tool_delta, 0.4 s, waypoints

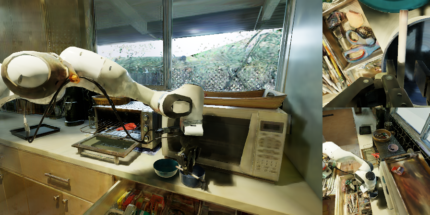R 108 370 587, -4 100 -5, 75 7 66, 27. Camera 433, 0 18 98, 100 0 0

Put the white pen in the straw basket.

R503498501499501498473
